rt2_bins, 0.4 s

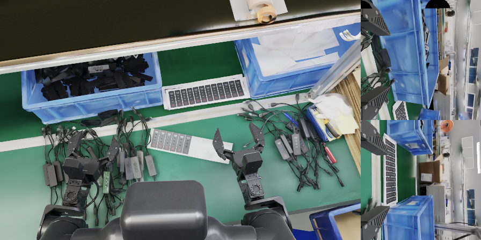R 377 -224 131, 95 16 -25, 16 -99 -2, 108. L 371 233 107, 95 -15 -28, -16 -99 0, 108. Camera 49 -32 1151, 32 -1 -95, -3 -100 0

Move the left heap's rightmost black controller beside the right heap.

0 118 153 124 115 149 164 42 121 126 128 135 135 98 74
